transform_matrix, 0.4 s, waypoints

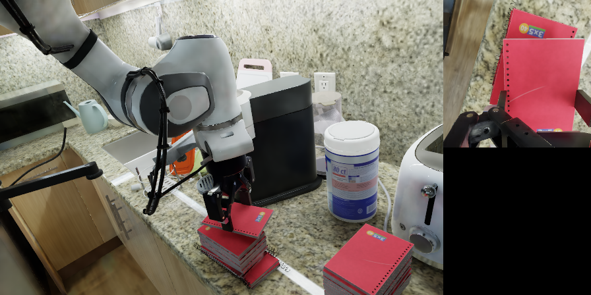R 555 63 118, -1 -1 -100, 93 36 -1, 76. Camera 302 -333 498, 48 76 -43, 77 -60 -20
matrix: -0.364 0.931 -0.005 0.555 0.931 0.364 -0.006 0.063 -0.004 -0.007 -1.000 0.118; gripper: 0.076

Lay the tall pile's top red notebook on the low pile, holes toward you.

matrix: -0.160 0.987 -0.003 0.538 0.987 0.160 -0.002 0.080 -0.002 -0.003 -1.000 0.104; gripper: 0.036
